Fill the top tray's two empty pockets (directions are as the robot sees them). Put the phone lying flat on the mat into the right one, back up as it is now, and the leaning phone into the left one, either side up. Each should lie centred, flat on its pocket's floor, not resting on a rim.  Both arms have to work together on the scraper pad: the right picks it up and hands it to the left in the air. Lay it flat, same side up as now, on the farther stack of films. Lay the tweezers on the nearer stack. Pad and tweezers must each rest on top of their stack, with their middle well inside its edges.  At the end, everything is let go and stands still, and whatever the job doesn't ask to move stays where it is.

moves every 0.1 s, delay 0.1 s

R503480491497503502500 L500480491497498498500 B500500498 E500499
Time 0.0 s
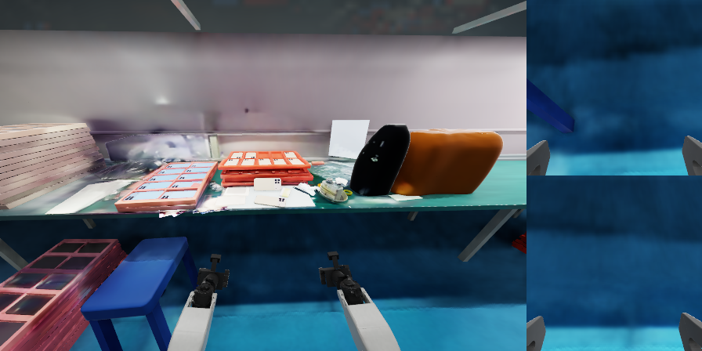C527 R586691365507561579599485502089e581661213 L444693363491561579599515500089e454661211 E500527

R505461481493505503500 L500459482493496497500
R507445479494506504500 L501443480493494496500
R505452474495506503500 L502451475495495496500
R500470487496503502500 L505468488495498496500
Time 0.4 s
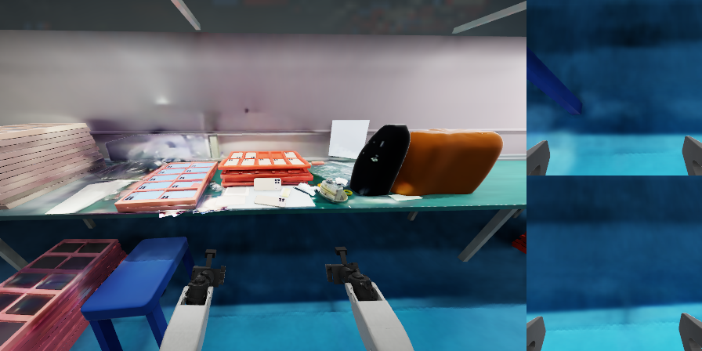C527 R589674359510566574599491494089e584661213 L443676357488567574599510507089e451661210 E500527

R505466480491503502500e641462515 L500464482491498497500e359463515
R517449471488507501500e647452522 L490447472488495498500e353453523
R516433464486507502500e646443528 L494431465486494497500e356445530
R513423457486505504500e625437517 L498420458487496495500e376439519
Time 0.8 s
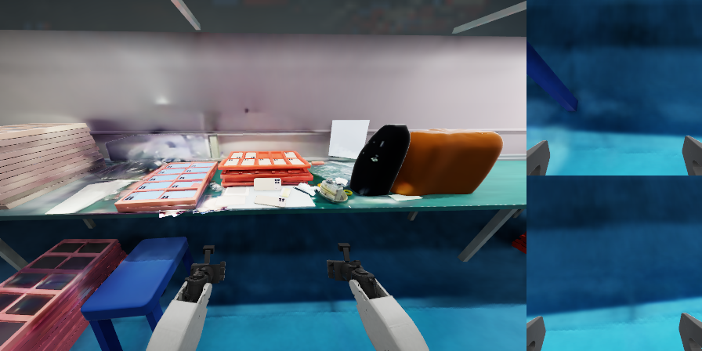C527 R590670358510568573599494492089e599657214 L443672356488568573599507510089e436658211 E500527

R507456465486504501500e609439520 L500454467486498499500e392441522
R509450460486503501500e580444508 L499449462486499499500e421445510
R507464465485503499500e555449504 L500464467485499500500e446450507
R507455465490501501500e540450493 L497456467490500498500e461450496
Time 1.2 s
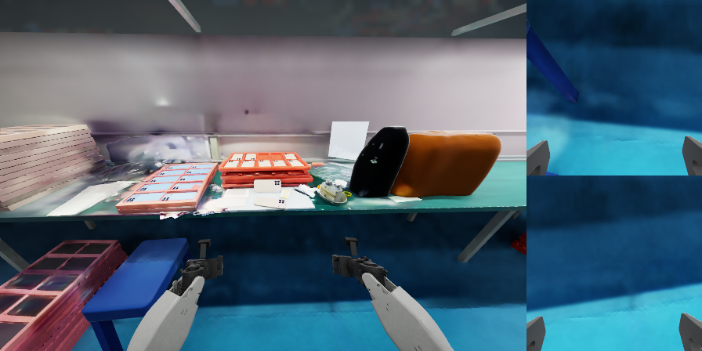C525 R589652351511573567599497487089e614643215 L440653350488573567599503514089e414643214 E500527

R504466478494500500500e519459492 L499465479494501499500e482459493
R502482491496502498500 L499480492496499502500
R500480488498501501500 L502478489497501499500
R496481488498501502500 L505480489497501498500
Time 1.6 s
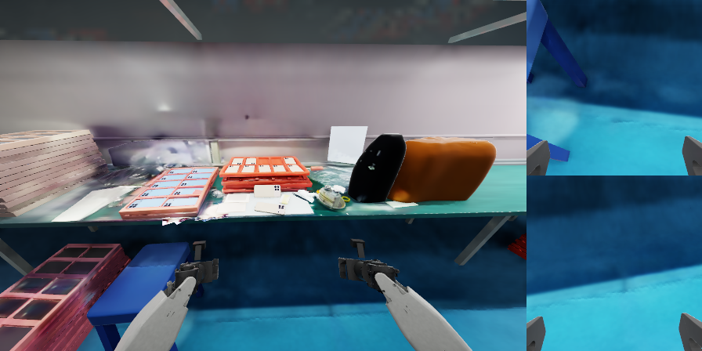C526 R591656345511578562599497485089e622643215 L439658343488578561599503516089e407644213 E500527

R497485492496502499500 L502482493496499501500
R499474491499500501500 L498471492499500499500
R499476491499501501500 L502476491498500498500
R498483493496502499500 L504483494495499500500
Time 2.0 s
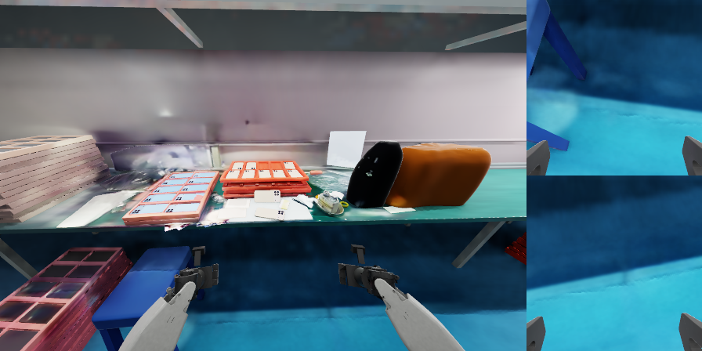C527 R590656347511579561599498484089e619643216 L436657345488578561598502518089e408643214 E500527

R497476489498500502500 L501475490498501499500
R500477491498501501500 L501476492498500498500
R498484493496502499500 L502481494496499500500
R496476489499501501500 L501474491498501499500
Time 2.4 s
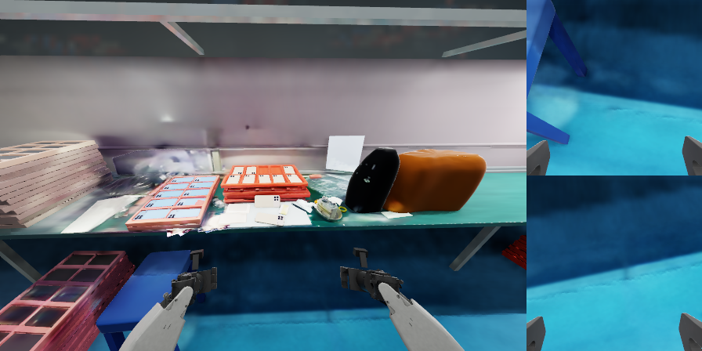C526 R594661341511580559599499484089e622645210 L439662339487580559598502519089e413646207 E500527

R498477491499501501500 L501475492498500499500
R497484493496502499500 L503482494496499501500
R497476489498500501500 L501474491498501499500
R498476491498501501500 L502476492497501498500
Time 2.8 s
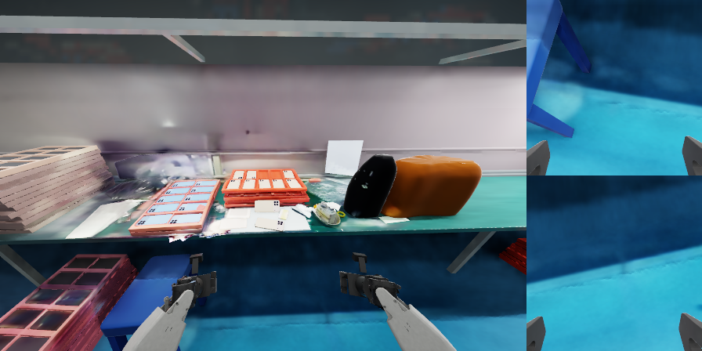C527 R588669335512582556598499481089e613649204 L433669335487581557598502520089e407649203 E500527

R497483494496502499500 L501481495496500500500
R498475490499501500500 L498473492498500500500
R496477490498501501500 L500474493497500500500
R496483493497501500500 L503481495
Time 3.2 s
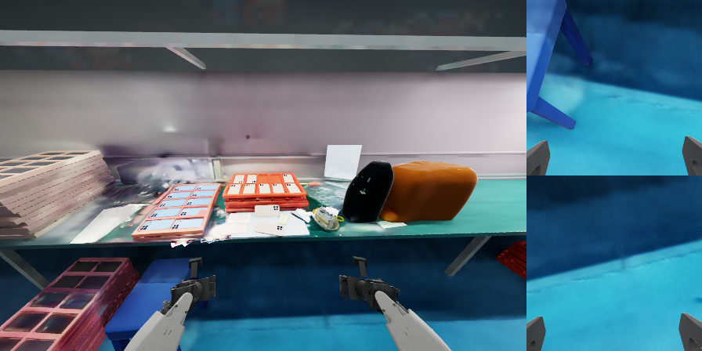C526 R588664332512582556598499480089e611644201 L431665332487582555598501521089e408643201 E500527

R497475490498500501500 L502474491498501499500
R497475491497502500500 L499474492497500500500
R498463487501500501500 L497461489500500499500
R498475490499501500500 L502474491497500499500
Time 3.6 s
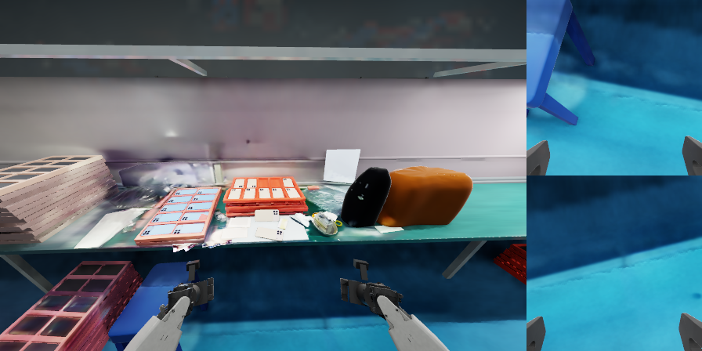C526 R591667331512583554598499479089e613645199 L434668330487583553598501522089e411644199 E500527

R496487492495501499500 L501485494497500500500
R495475490498500501500 L503473491496500500500
R497475492499501501500 L501474492
R499481495498502499500 L500480496
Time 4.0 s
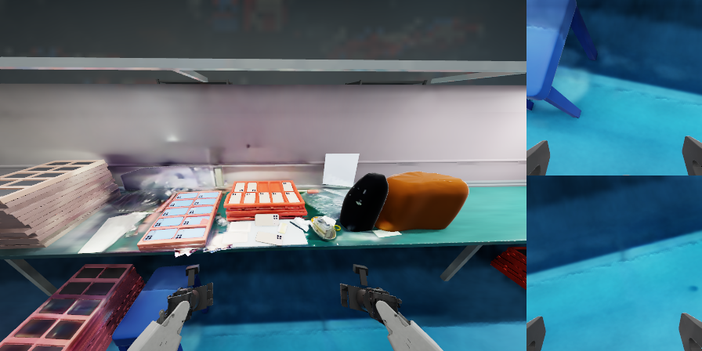C525 R592668325511584553598500479089e614643195 L434668324486585551597502524089e415641193 E500527

R496475489499501501500 L502473491497500499500
R495477490497501501500 L501476492e491463496
R497464486500500501500 L498460489498500499500
R497474491499500500500 L501473492
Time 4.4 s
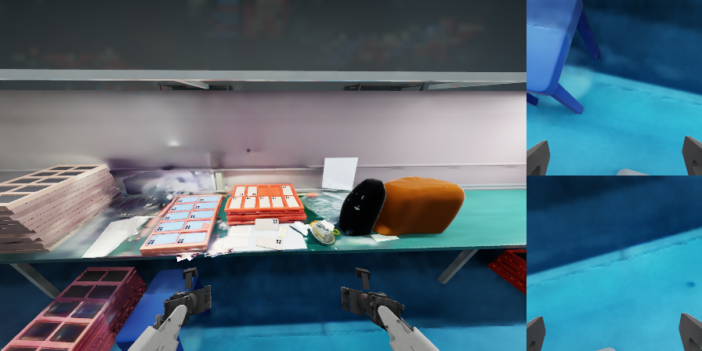C526 R588670323512585551597500476089e607644192 L431671324487586550597500524089e410641193 E500527

R497484494496501500500 L498484495
R497475490498501501500 L502474491497501499500
R498475492497502500500 L501475492e492463495
R497462487501500501500 L497459490499500500500
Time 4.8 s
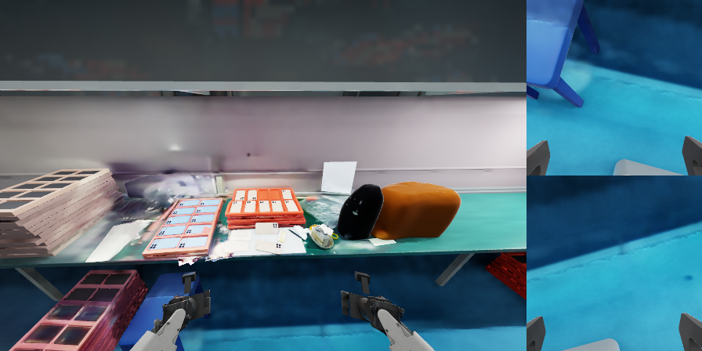C526 R594672320512586550597501476089e612644190 L434673320487587548597501525089e415641190 E500527

R496475489498500500500 L500472492
R497486492496501499500 L499484495
R496475490498501501500 L504475491497500498500e504469493
R496474492497502501500 L500475492e494464495
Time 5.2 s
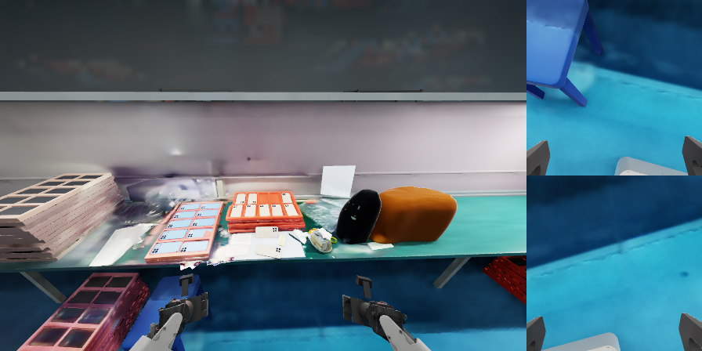C527 R593677318513587547596500474089e609645188 L434677321487588546597501524089e413641192 E500527

R497462487501501501500 L497460490
R497475490498501500500 L503472491
R496486492496501499500 L498483495
R498494497496501499500 L507496497e484470502
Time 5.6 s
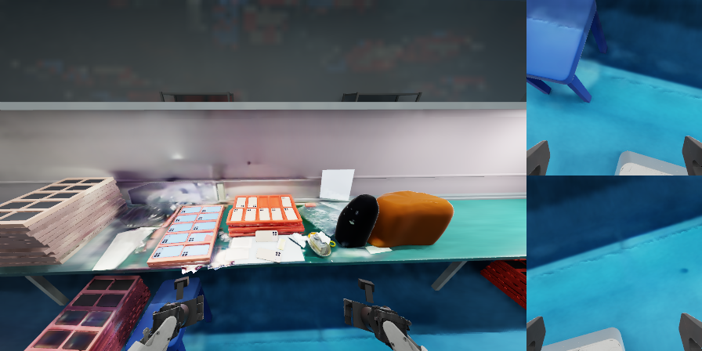C526 R591680318512588547596500474089e607649188 L430679320487587547596501527089e412644190 E500527

R498495499 L502497497e484480503
R498497499 L498496499
R498498499 L498496501
R498499499 L505501499
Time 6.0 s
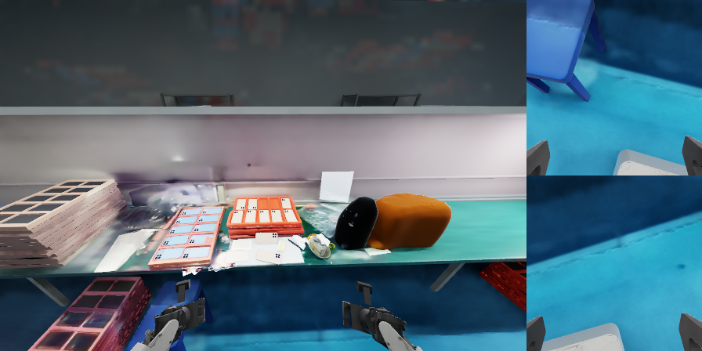C526 R594685320512588546596500474089e610651190 L433684321486587546596501527089e413644191 E500527

L504501499
hold
hold
R500499500500500500500 B505500500
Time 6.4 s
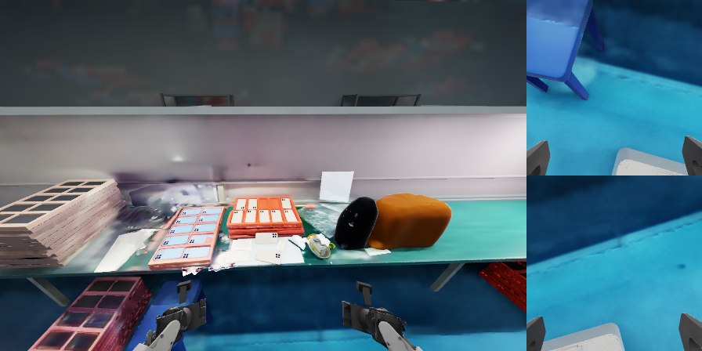C526 R594685320512588546596500474089e610651190 L435685320487588546596501526089e413645192 E500527

B510499500
B515498500
B518498500
B519497500
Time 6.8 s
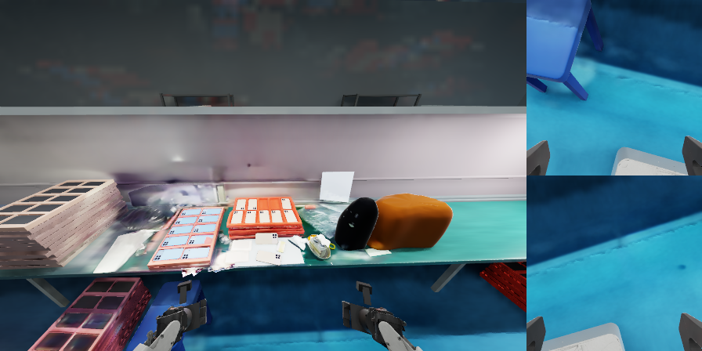C526 R590685318512588546596500473089e606651188 L431685319487588546597501526089e409644190 E500527

B520497500
B520497500
B520497500
B520497500
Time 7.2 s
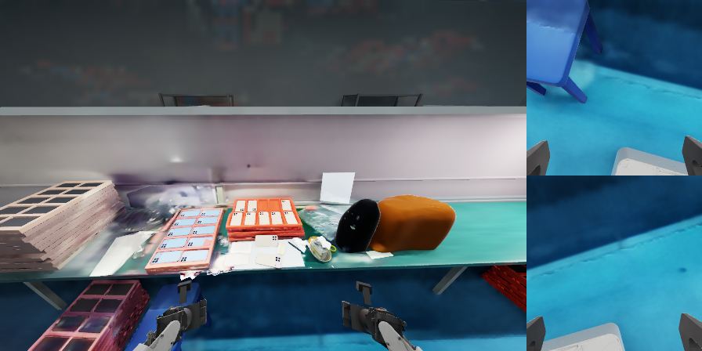C526 R590682317512588546596500473089e606648187 L431682318487588546597501526089e409641189 E500527

B519497500
B519497500
B519497500
B520497500
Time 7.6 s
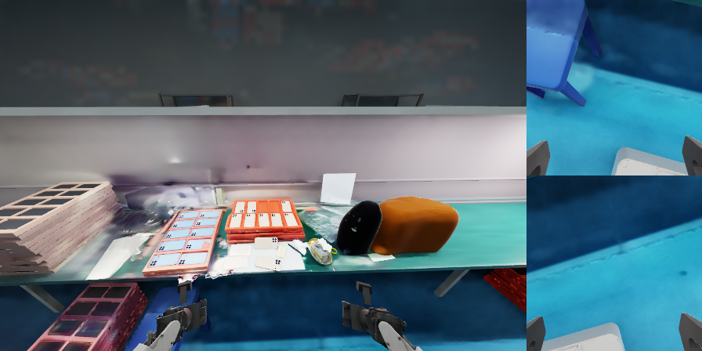C527 R589684318512588546596500473089e605650189 L430684319487588546597501526089e408643190 E500527

B520497500
B520497500
B520497500
B520497500
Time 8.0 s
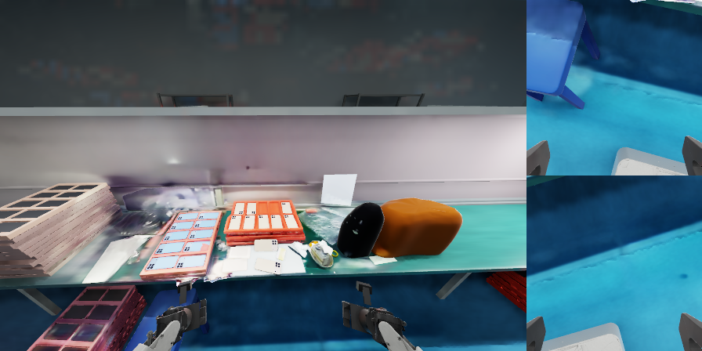C526 R590684318512588546596500473089e606650188 L431684319487588546597501526089e409643190 E500527

B519497500
B519497500
B519496500
B520496500
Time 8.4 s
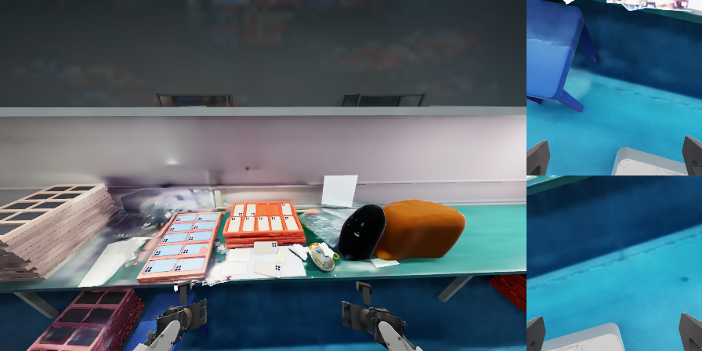C527 R585686317512588546597500474089e601652187 L426686317487588546596501526089e405645188 E500527

B520496500
B520497500
B520497500
B520497500
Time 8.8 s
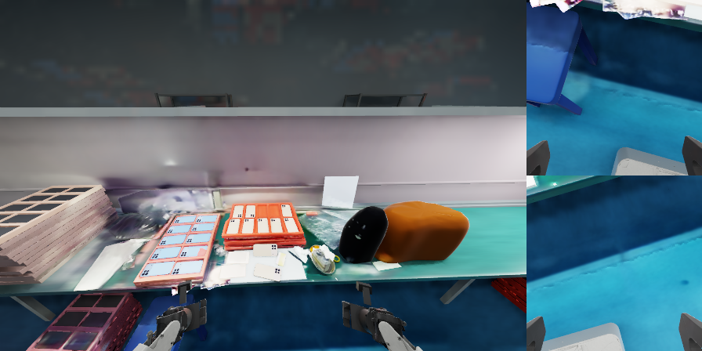C527 R588685315513588546596500472089e602651185 L429685318488588546597501525089e406644189 E500527

B520497500
B520497500
B519497500
B519497500
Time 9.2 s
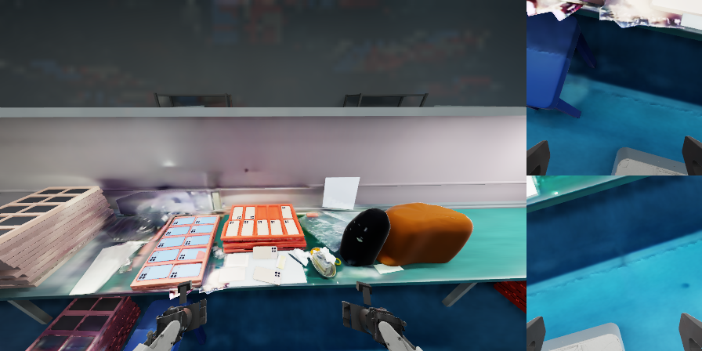C526 R590684320512588546597500474089e606650191 L431684321487588546596501526089e410643192 E500527

B519497500
B519497500
B520497500
B520497500
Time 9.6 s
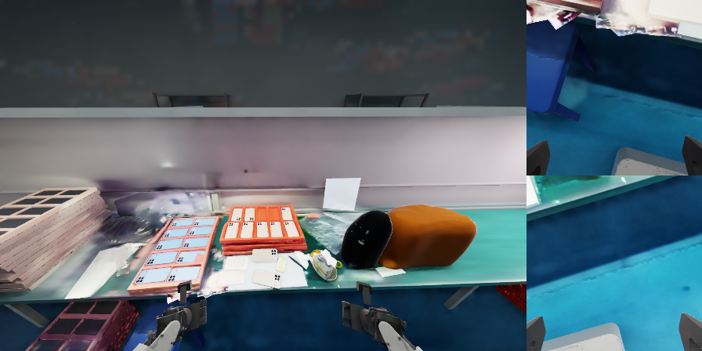C526 R592682320512588546597500475089e609648191 L432681319486588546596501527089e412641190 E500527

B520497500
B520496500
B520496500
B520496500
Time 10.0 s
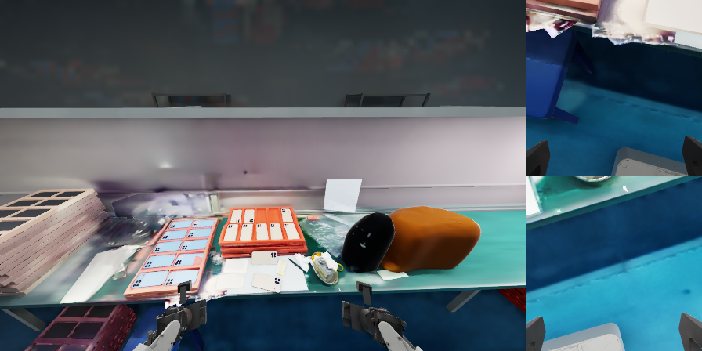C526 R593685322512588546597500474089e609651192 L433685322487588546596501527089e413645192 E500527

B519497500
B519497500
B519497500
B520497500
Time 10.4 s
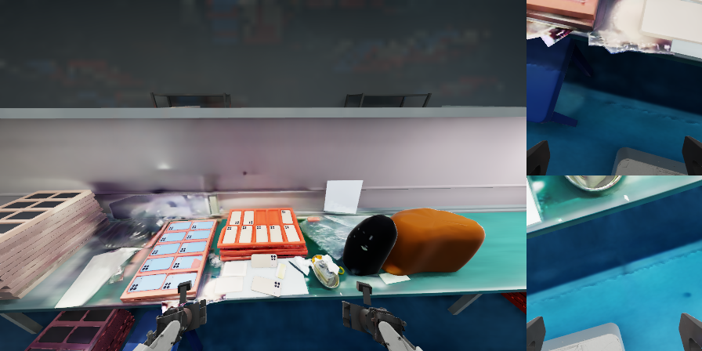C526 R590683317512588546596500474089e605649188 L430683318487588546597501526089e409642189 E500527

B520497500
B520497500
B520497500
B519497500
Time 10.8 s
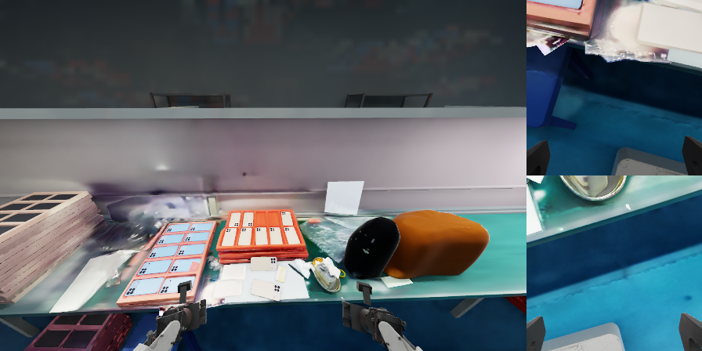C526 R591684316513588546596500473089e606650186 L432684318487588546597501525089e409643189 E500527

B519497500
B519497500
B520497500
B520496500
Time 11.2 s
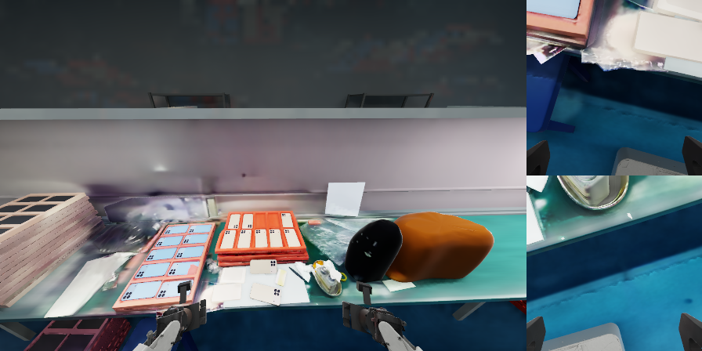C526 R588682318512588546596500473089e604648188 L429682319487588546597501526089e407641190 E500527

B520496500
B520496500
B520497500
B520497500
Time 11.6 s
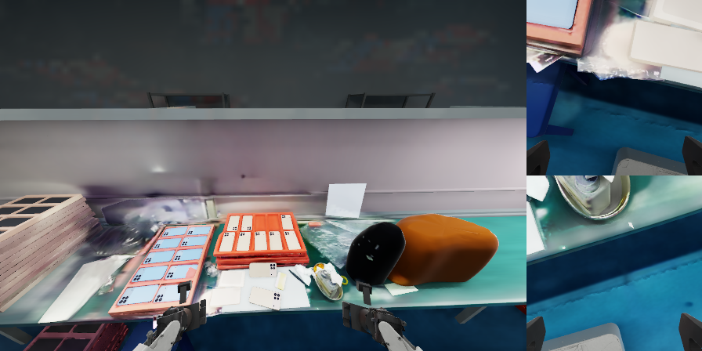C526 R589683318513588546596500472089e603649188 L430683321488588546597501525089e406642192 E500527

B520497500
B519497500
B519497500
B519497500
